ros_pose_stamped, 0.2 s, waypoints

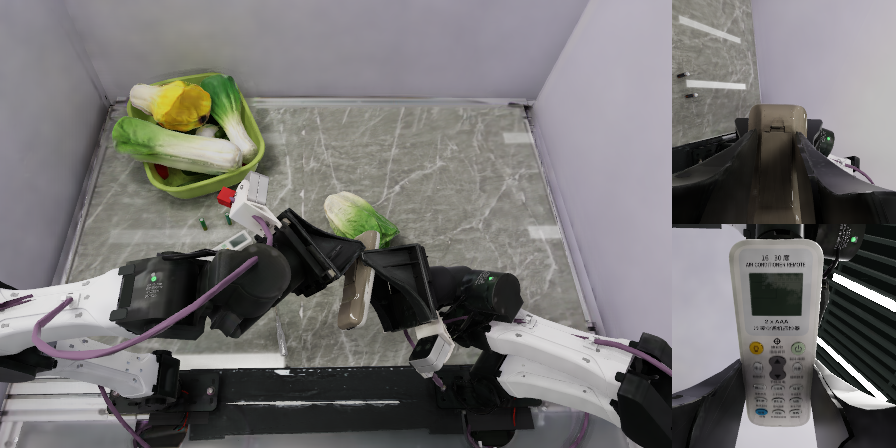R 78 -39 395, -28 84 45, -12 -50 86, 49. L 105 -20 408, 74 -61 -27, -9 -49 87, 32. Camera -186 11 961, 51 -3 -86, -2 -100 3
right_pose: {position: {x: 0.0781, y: -0.0389, z: 0.3945}, orientation: {x: 0.155, y: -0.499, z: -0.853, w: 0.020}}
right_gripper: {position: 0.0490}
left_pose: {position: {x: 0.1045, y: -0.0202, z: 0.4078}, orientation: {x: 0.778, y: 0.169, z: 0.374, w: 0.476}}
left_gripper: {position: 0.0319}

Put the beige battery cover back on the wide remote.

right_pose: {position: {x: 0.0790, y: -0.0389, z: 0.3938}, orientation: {x: 0.149, y: -0.497, z: -0.854, w: 0.020}}
right_gripper: {position: 0.0060}
left_pose: {position: {x: 0.1024, y: -0.0161, z: 0.4099}, orientation: {x: 0.781, y: 0.165, z: 0.366, w: 0.478}}
left_gripper: {position: 0.0315}
